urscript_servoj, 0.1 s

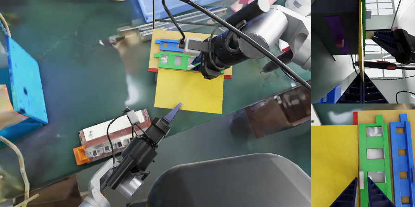R joints -65 -61 60 -91 -93 58 -126, 442 -128 144, 14 48 -87, 97 -26 1, 18. L joints -3 23 -48 -89 16 -22 6, 332 -66 109, 71 -70 -1, 0 0 100, 3. Camera 152 36 919, 24 -4 -97, -15 -99 0
servoj([-1.1395, -1.0581, 1.0554, -1.5823, -1.6217, 1.0192, -2.1925]) # right
rq_move(211) # right
servoj([-0.0600, 0.4021, -0.8423, -1.5546, 0.2872, -0.3788, 0.0984]) # left
rq_move(249) # left

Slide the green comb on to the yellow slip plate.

servoj([-1.1348, -1.0413, 1.0628, -1.5690, -1.6135, 1.0110, -2.1915]) # right
rq_move(213) # right
servoj([-0.0633, 0.3997, -0.8444, -1.5426, 0.2871, -0.3880, 0.0967]) # left
rq_move(255) # left
